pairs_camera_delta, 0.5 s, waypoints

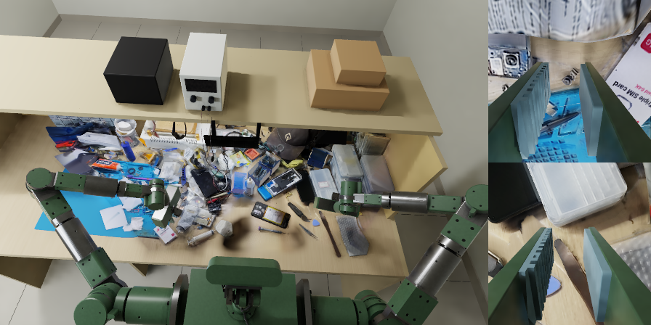R 356 182 1212, 7 12 99, 98 20 -9, 21. L -303 236 1231, -1 57 82, -28 79 -55, 21. Camera 1195, 3 -56 -83

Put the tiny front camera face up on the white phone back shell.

R: position x=+0 y=+0 z=+0 rotation rx=-0.4 ry=+0.3 rz=+0.3 grip=-1 | L: position x=+0 y=+15 z=+15 rotation rx=-0.1 ry=+1.1 rz=+1.1 grip=-1
